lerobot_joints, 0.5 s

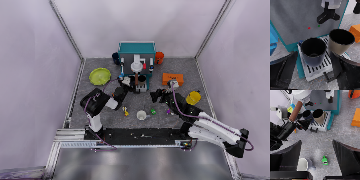R joints 54 43 38 -12 28 27, 219 -106 237, 87 42 -26, 34 -89 -31, 84. L joints -36 105 30 75 -13 1, 388 73 115, 92 -39 -1, -39 -92 -1, 84. Camera -171 29 951, 50 1 -87, 0 -100 -1
{"right_j1.pos": 53.6, "right_j2.pos": 42.9, "right_j3.pos": 38.3, "right_j4.pos": -12.5, "right_j5.pos": 27.8, "right_j6.pos": 26.7, "right_grip.pos": 100, "left_j1.pos": -35.5, "left_j2.pos": 105.1, "left_j3.pos": 30.3, "left_j4.pos": 74.6, "left_j5.pos": -12.7, "left_j6.pos": 1.1, "left_grip.pos": 100}

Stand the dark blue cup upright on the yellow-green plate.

{"right_j1.pos": 53.6, "right_j2.pos": 42.9, "right_j3.pos": 38.3, "right_j4.pos": -12.5, "right_j5.pos": 27.8, "right_j6.pos": 26.7, "right_grip.pos": 100, "left_j1.pos": -34.4, "left_j2.pos": 109.2, "left_j3.pos": 33.4, "left_j4.pos": 76.1, "left_j5.pos": -10.8, "left_j6.pos": 0.1, "left_grip.pos": 100}
